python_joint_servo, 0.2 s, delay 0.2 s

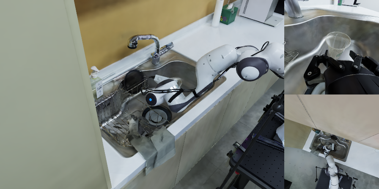R joints 23 65 10 -71 -67 97 -45, 669 142 195, 22 -84 -49, -96 -28 5, 88. Camera 46 1047 1169, 52 -52 -68, -71 -71 0
arm.servo_j([0.409, 1.126, 0.174, -1.233, -1.162, 1.693, -0.791])
arm.gripper.move(0.088)

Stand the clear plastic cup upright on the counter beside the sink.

arm.servo_j([0.373, 1.201, 0.133, -1.188, -1.189, 1.756, -0.762])
